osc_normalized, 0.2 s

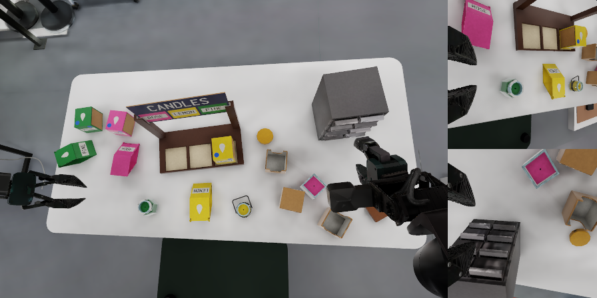R 462 -426 169, 52 8 -85, 84 17 52, 50. L 348 317 157, 2 -64 -77, -100 -4 0, 30. Camera 305 -201 861, 24 16 -96, 4 -99 -15

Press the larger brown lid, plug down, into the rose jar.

[-0.196, -0.148, -0.163, -0.090, 0.219, 0.141, -0.43, 0.000, 0.000, 0.000, 0.000, 0.000, 0.000, 0.37]
